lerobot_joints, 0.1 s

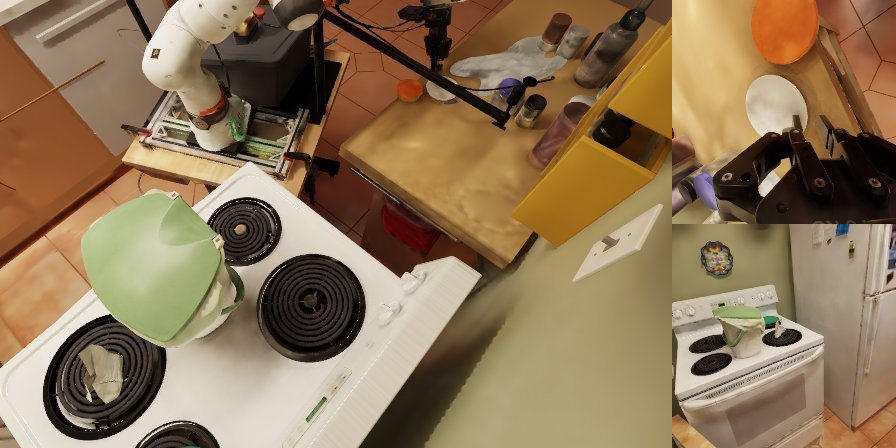R joints 94 48 46 -80 -65 98 32, 637 313 41, 24 -44 -86, -43 75 -50, 26. Camera 572 -672 826, -11 44 -89, 97 26 1
{"j1.pos": 94.2, "j2.pos": 48.4, "j3.pos": 45.7, "j4.pos": -80.2, "j5.pos": -64.7, "j6.pos": 98.0, "j7.pos": 32.5, "grip.pos": 29}

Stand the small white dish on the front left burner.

{"j1.pos": 94.6, "j2.pos": 49.8, "j3.pos": 44.7, "j4.pos": -79.6, "j5.pos": -65.4, "j6.pos": 99.0, "j7.pos": 32.7, "grip.pos": 29}
